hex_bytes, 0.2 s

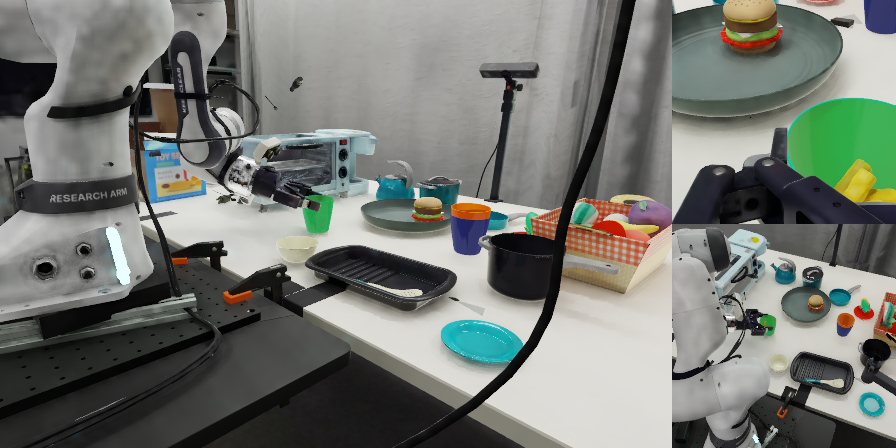R -34 226 963, 94 32 -11, -12 0 -99, 78. Camera 296, 0 28 96, 100 0 0

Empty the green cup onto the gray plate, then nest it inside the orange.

93C7B47F380B80186D922
